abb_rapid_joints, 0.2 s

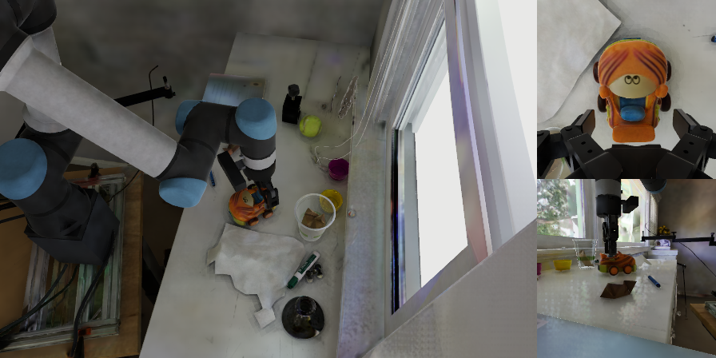R joints -188 -75 119 -135 -90 139, 506 70 66, 0 1 -100, -55 84 0, 85. Camera 567 -425 933, -4 52 -85, 100 8 0
MoveAbsJ [-187.5,-74.6,119.2,-134.8,-89.7,139.3], vmax, fine, tool0;
g_MoveTo 84.7;

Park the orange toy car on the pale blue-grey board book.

MoveAbsJ [-187.4,-72.7,119.7,-136.7,-89.9,139.3], vmax, fine, tool0;
g_MoveTo 45.0;
